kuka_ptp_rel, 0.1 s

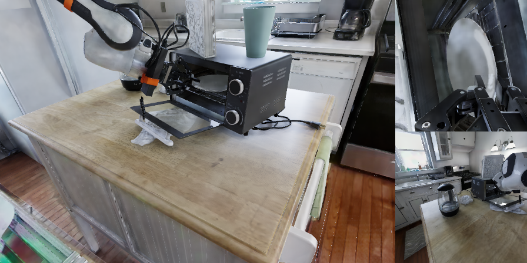R joints -128 -41 118 -123 -128 165 90, 629 -164 116, 66 -60 -45, -33 31 -89, 21. Camera 7 -564 378, 71 46 -53, 51 -86 -5

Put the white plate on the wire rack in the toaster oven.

PTP_REL {A1 0.35, A2 0.09, A3 -0.18, A4 -0.25, A5 0.11, A6 -0.04, A7 -0.07}
GRIP(19.7)
